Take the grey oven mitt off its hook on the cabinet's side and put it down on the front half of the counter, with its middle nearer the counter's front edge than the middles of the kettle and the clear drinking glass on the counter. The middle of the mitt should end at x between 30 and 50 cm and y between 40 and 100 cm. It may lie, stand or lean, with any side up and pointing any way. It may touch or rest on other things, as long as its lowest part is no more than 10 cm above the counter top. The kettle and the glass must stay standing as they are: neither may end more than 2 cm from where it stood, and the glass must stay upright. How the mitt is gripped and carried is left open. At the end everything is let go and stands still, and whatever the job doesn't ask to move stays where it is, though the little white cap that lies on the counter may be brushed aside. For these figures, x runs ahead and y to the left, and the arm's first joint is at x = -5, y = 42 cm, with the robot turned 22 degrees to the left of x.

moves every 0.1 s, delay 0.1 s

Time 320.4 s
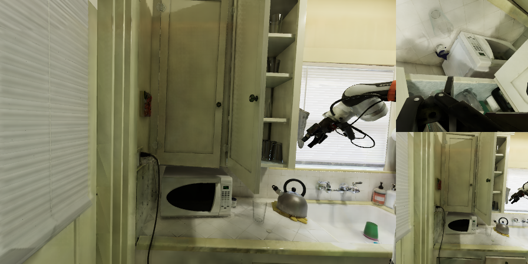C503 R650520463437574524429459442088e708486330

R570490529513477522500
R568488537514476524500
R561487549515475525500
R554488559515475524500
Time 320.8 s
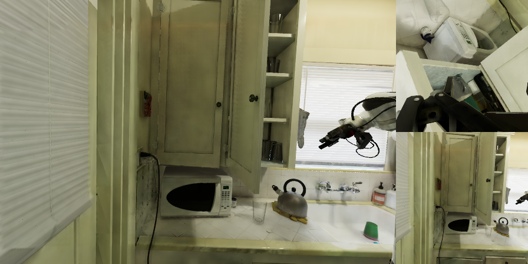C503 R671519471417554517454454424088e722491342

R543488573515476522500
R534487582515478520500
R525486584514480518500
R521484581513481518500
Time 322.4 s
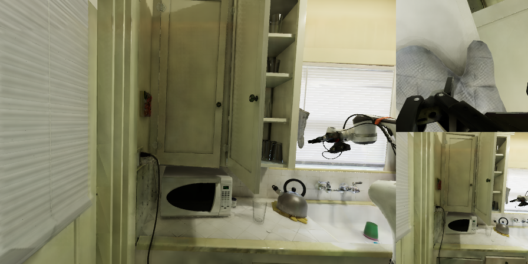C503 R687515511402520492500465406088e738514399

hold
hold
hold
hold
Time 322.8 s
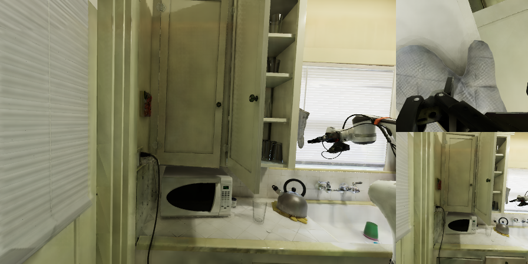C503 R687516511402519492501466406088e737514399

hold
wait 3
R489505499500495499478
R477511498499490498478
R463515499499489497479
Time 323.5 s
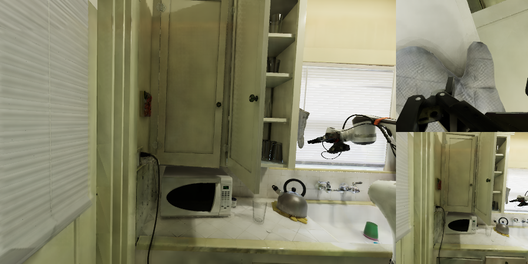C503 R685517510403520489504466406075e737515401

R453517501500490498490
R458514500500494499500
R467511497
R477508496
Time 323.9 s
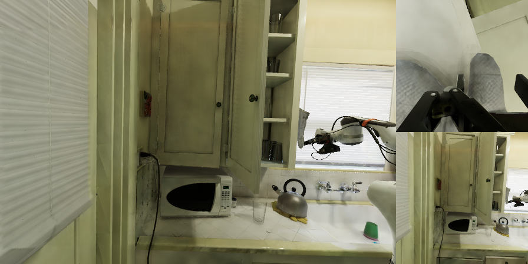C503 R672521510405522478513465407065e734516406

R482506495
R487503496
R491501496
R494500498
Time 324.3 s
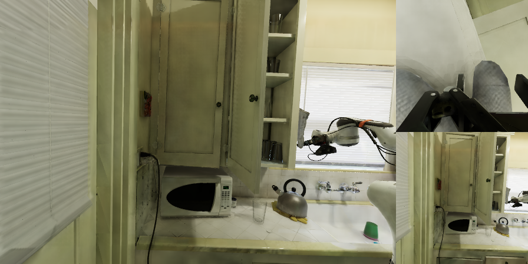C503 R669523509405522478513465407065e734516406

R496499499
R496499499
R495499499
R496499499
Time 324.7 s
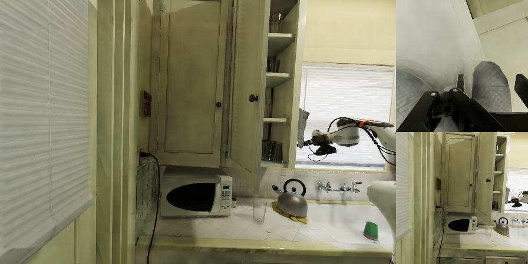C503 R668522509405521479512465407065e735515405

R497500499
hold
hold
hold
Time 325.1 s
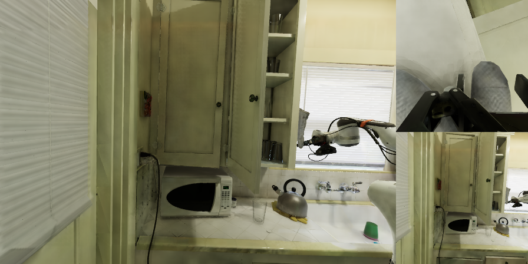C503 R667522508404521480511465407065e736515403

hold
hold
R500499501500500500460
R501499501500500500460
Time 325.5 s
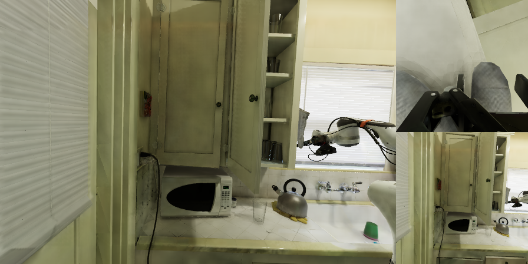C503 R667522508404522480511465407064e736515403

R501499501500500500460
R501500501500500500460
R501500500500500500460
R501500500500500500460
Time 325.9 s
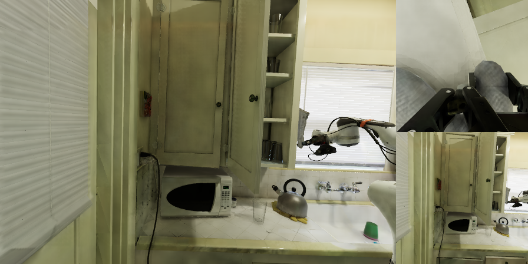C503 R667522508404522481511465407041e736515403

R501500500500500500460
R501500500500500500460
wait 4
R502491500
R504481500
R514478500
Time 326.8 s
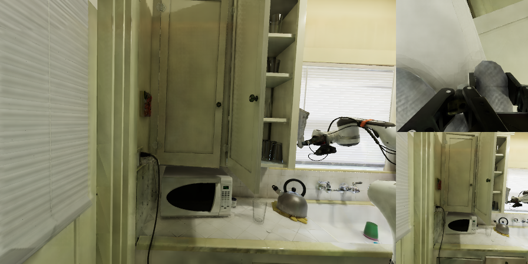C503 R668522509404522481510466407041e735514403

R523476499
R532481497
R536486496
R535492495498498501490
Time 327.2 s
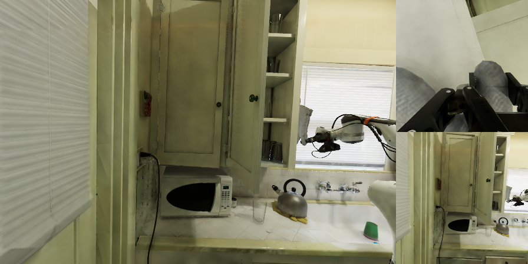C503 R676516509404523483509467406040e735514403

R532496495497498501490
R521499496497498501490
R512501498497498501490
R504502499497498502490
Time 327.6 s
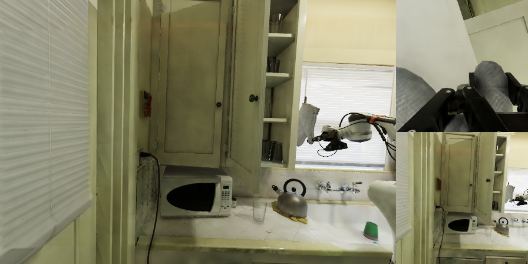C503 R683515507404524483509468406040e735514403

R501502500496498502490
R501502500496498502490
R501502500497498502490
R501501500498498502490
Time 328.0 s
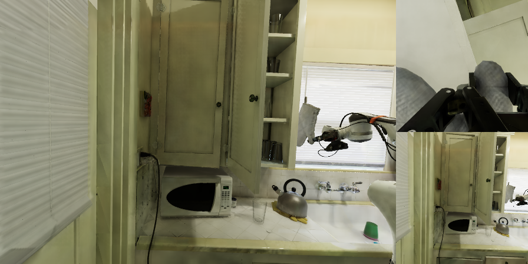C503 R683516507405523482510466406040e735515404

hold
R501498500
R501497499
R500497499
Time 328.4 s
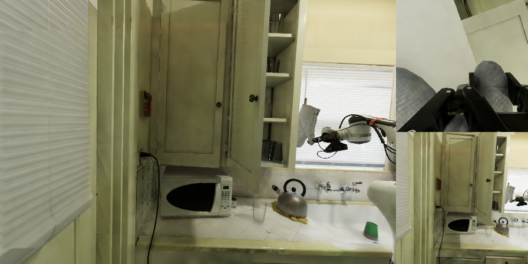C503 R684516508404521480512465407040e736517405

R500498499
hold
hold
hold
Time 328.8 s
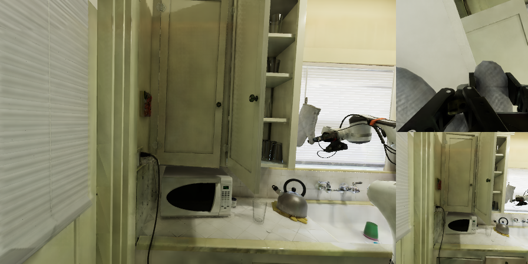C503 R684515507404521480512465407040e737518404

hold
R501503488500500498490
R503505476500500496490
R506512454500500493490
R508519435500501490490
R507530421501501486490
R503539414502502483490
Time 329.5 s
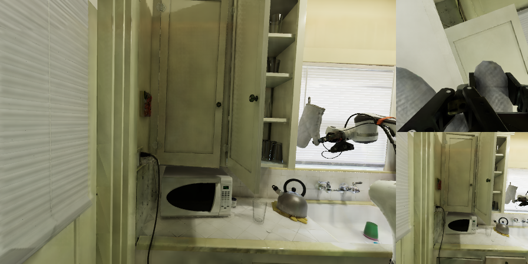C503 R687517493406526478511464407040e740515391

R496552417503502480490
R490561422503502477490
R481571430504502475490
R475577437504501473490
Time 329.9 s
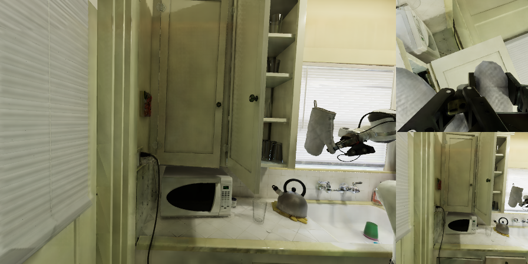C503 R689529469413545479504464407040e742508367

R469582444504501472490
R466585449504501471490
R465589457505500471490
R466592463505500470490
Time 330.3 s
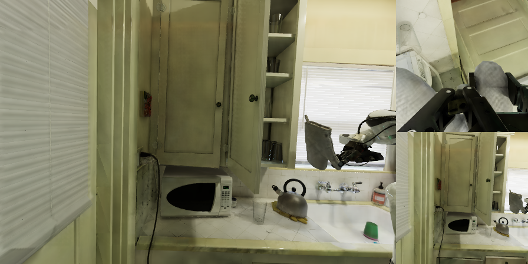C503 R681549454430568480494467406040e735500349

R468595474505500469490
R469596483504501469490
R470597491503501467490
R472597495503501466490
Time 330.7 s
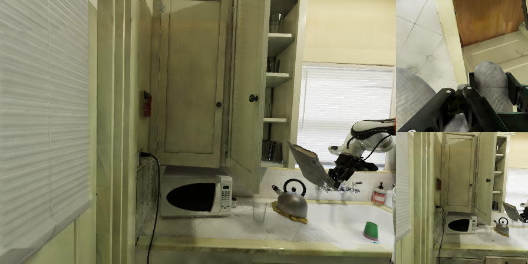C503 R672574448455588483486475404040e726492345

R475597498503500465490
R477597499503500464490
R481595500502500466490
R486593500502500468490
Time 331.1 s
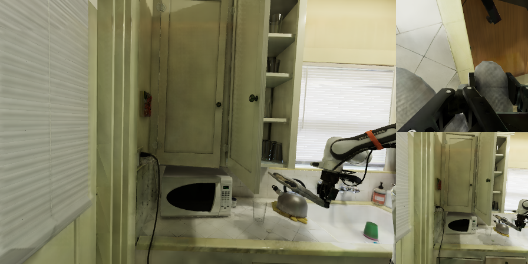C503 R662599448485598487479484404040e711480358

R494587501501500472490
R501582502501500474490
R506574503501501480490
R511568505502501483490
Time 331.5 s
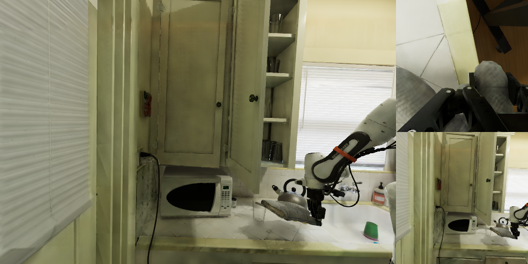C503 R656621446507599487476489403040e682472379

R517559507502500487490
R520551508503499489490
R520542508502499491490
R519535507502499494490
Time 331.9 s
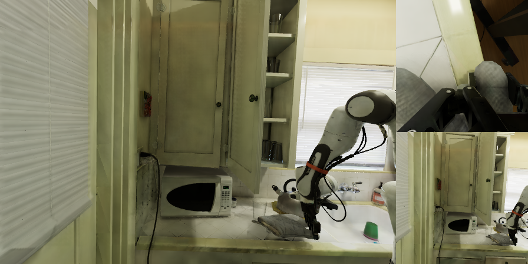C503 R656636446517598488475493403040e653475390

R517527506501500497490
R515521506
R513513505
R512508505
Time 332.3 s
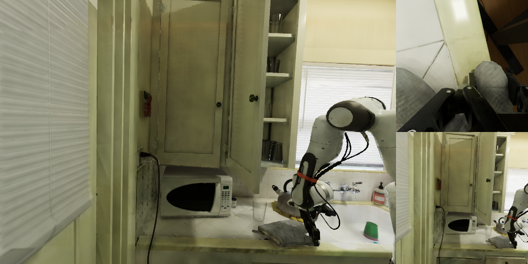C503 R657643447521597488476493403040e643480396

R511504504
R510502502
R510502501
R510502501
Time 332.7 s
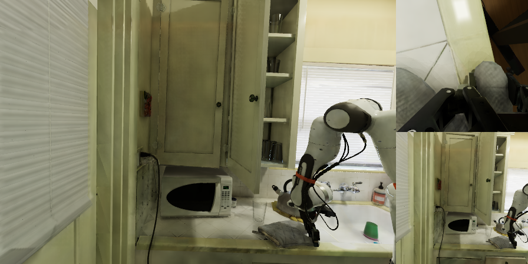C503 R658643448521597488476493403040e642481397

R510502500
R507502499
R504501497
R501501496
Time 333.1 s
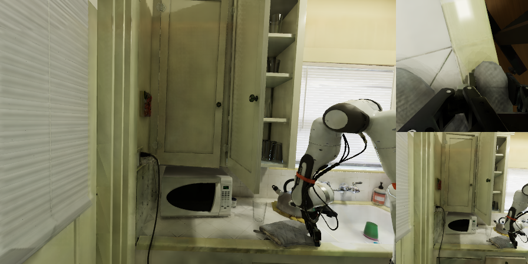C503 R660644449520597489475494403040e643482398

R499500497
R499500497
R499500498
hold
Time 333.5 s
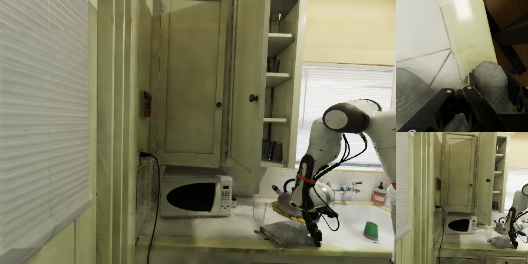C503 R660644448520597489475494403040e643482398

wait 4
R499499499500500500540
R499498500500500500540
R498496500500500500540
R498493501500500500540
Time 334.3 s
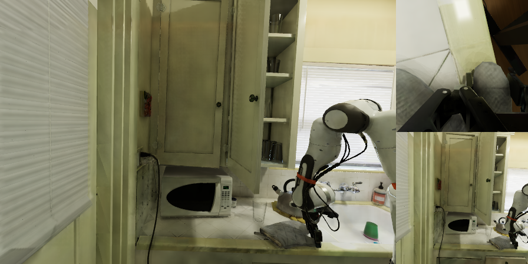C503 R660644448520597489475494403056e643481398

R495481503500500500531
R494470504500501500522
R489452504500501500513
R484439503
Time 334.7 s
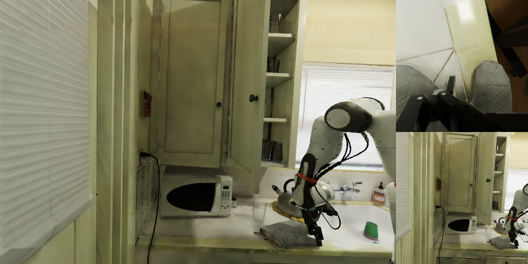C503 R660639450523597490477496403088e647479394

R482436501499503503500
R481438499499504505500
R485450499499504505500
R490460502499504504500
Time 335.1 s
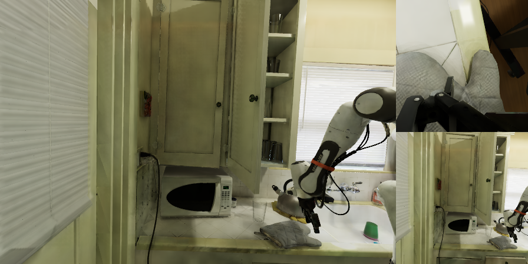C503 R655624450523597490478495403088e665472386

R496474503500504502500
R502484505500503500500
R506490505501503498500
R508493506501503497500
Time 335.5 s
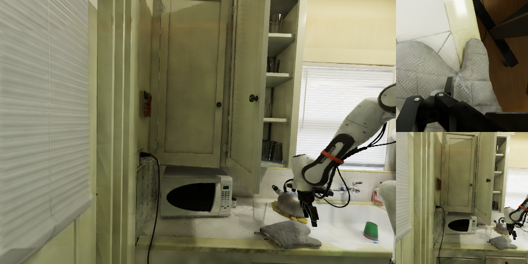C503 R652619450517598489477493403088e678471383

R509494506501502496500
R509494506501502496500
R507494506501502497500
R505495505
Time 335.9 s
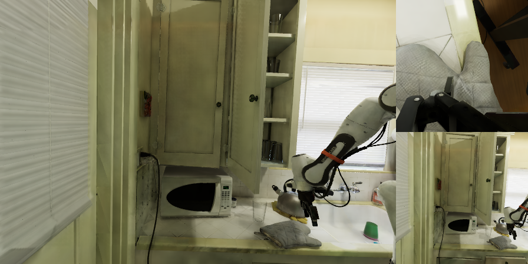C503 R654618450520597489476494403088e679471382

R502497503
hold
hold
hold
